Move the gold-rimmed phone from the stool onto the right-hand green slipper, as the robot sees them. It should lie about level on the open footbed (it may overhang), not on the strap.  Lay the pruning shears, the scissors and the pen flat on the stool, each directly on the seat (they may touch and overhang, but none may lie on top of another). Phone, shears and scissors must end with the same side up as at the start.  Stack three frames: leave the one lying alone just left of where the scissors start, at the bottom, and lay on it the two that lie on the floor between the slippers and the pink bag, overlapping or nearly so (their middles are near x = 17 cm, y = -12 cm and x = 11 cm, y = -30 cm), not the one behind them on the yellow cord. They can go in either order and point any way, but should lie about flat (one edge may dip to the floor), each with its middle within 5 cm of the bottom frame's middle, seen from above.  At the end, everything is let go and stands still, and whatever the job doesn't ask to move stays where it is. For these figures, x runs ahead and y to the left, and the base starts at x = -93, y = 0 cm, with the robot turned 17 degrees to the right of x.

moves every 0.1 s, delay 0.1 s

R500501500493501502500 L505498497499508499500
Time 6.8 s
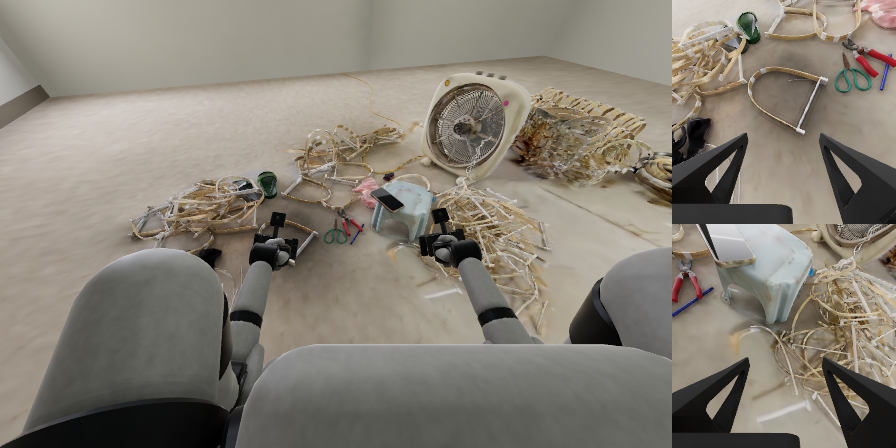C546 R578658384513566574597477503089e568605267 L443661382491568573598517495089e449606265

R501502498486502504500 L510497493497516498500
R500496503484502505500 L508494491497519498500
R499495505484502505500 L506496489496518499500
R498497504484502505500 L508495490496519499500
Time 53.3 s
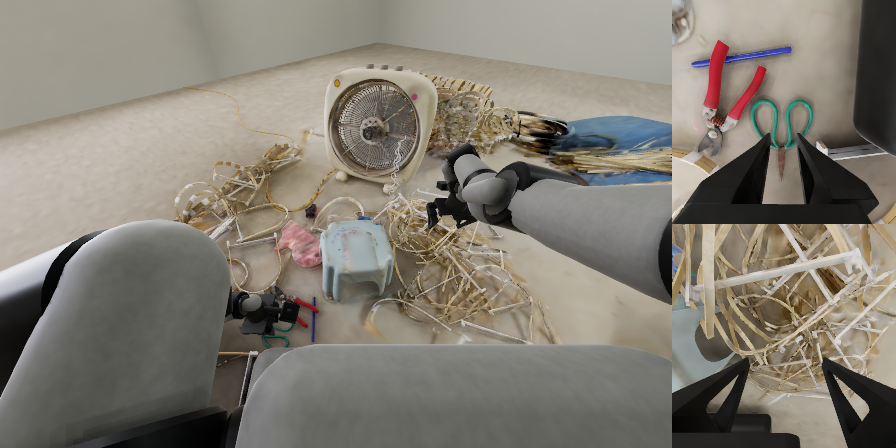C546 R586639383500600508600500503089e563551312 L456673315523597496488499401038e413561262

L501504501
L501508502
L500513502
L501515502
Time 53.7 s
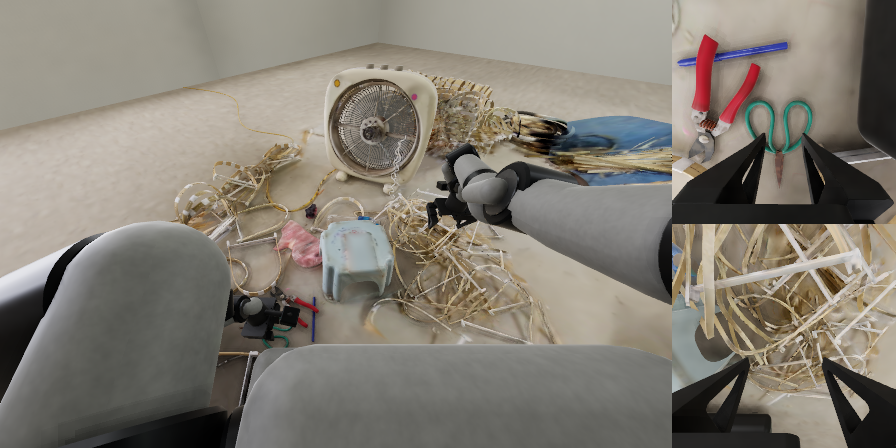C546 R586639383500600508600500503089e563551312 L456676314522597496488498401044e414563262

L502512503
L501507504
L500506504
L499507503
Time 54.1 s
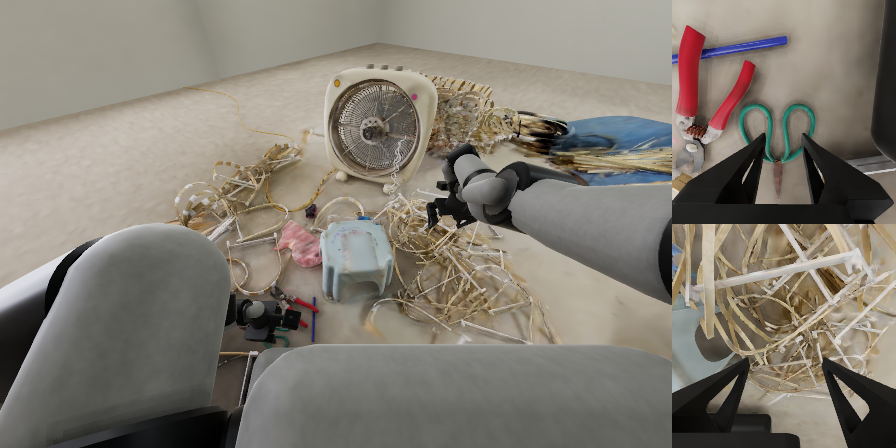C546 R586639383500600508600500503089e563551312 L456680314523597495488498401044e415566262

L500508503
L501508503
L501508503
L500506502
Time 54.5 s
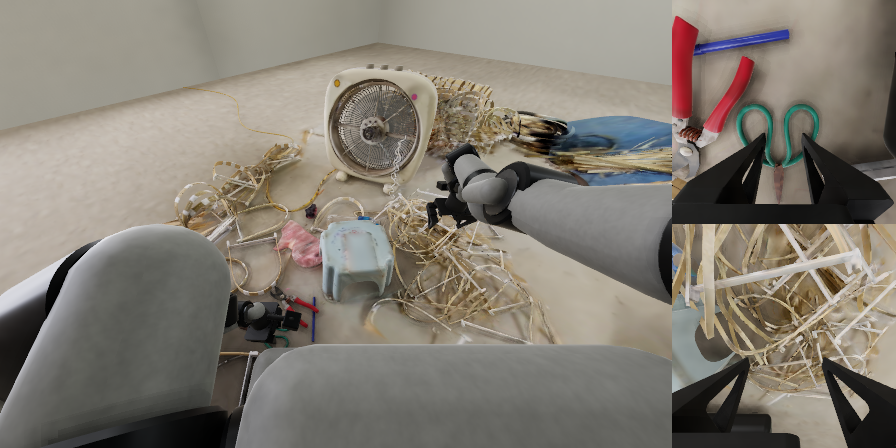C546 R586639383500600508600500503089e563551312 L456682314523597496488498401044e416568262

L500503503
L500503503
L500503502
L499503502
L500503502
L500503503
L499503503
L499503502
L500503502
L500503502
L500503503
L500503503
L500503502
L500503502
L500501503
L500500504
L500500504501500500475
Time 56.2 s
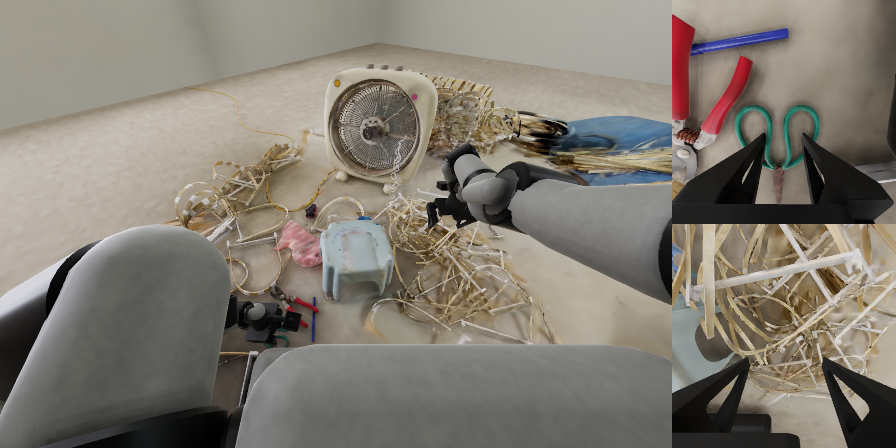C546 R586639383500600508600500503089e563551312 L456683314523597495487498401044e416569262

L500500504501500500475
L500501503501500500486
L501501503501500500491
L500501504501500500491
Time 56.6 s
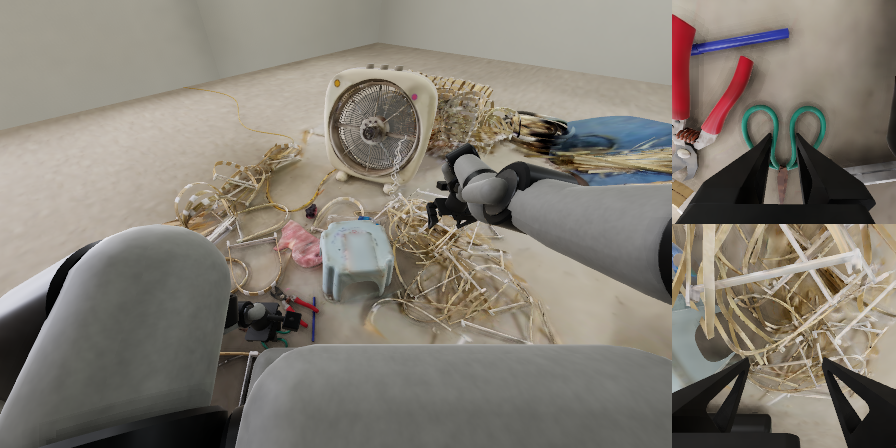C546 R586639383500600508600500503089e563551312 L456683314523597496487498401030e416569262

L501500503501500500491
L499501503
L500501502
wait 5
L500494501
L499488501
L500470501
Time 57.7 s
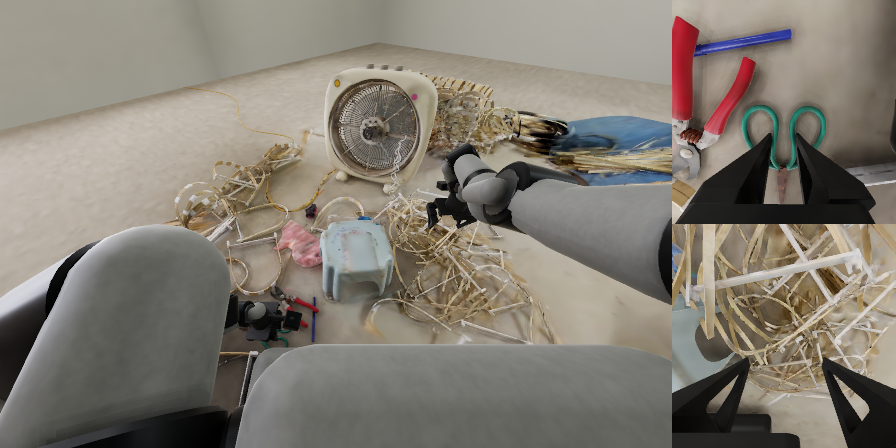C546 R586639383500600508600500503089e563551312 L456682315523597496487499401030e416568262

L499455500
L497469499
L495489498
L498501494
